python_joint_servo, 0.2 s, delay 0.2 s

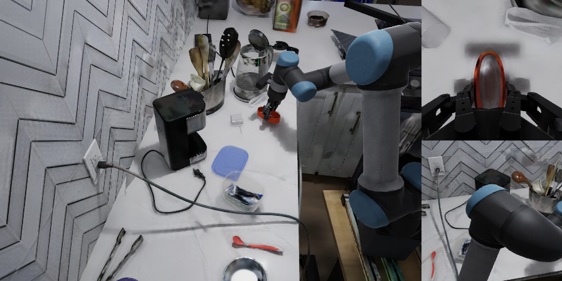R joints -238 -64 110 -143 -86 -28, 438 -425 43, 12 -8 -99, -50 -87 1, 43. Camera 500 686 976, 12 -69 -71, -99 -17 -1
arm.servo_j([-4.160, -1.125, 1.913, -2.491, -1.505, -0.495])
arm.gripper.move(0.043)

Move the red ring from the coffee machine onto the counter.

arm.servo_j([-4.161, -1.109, 1.913, -2.497, -1.501, -0.495])
arm.gripper.move(0.062)
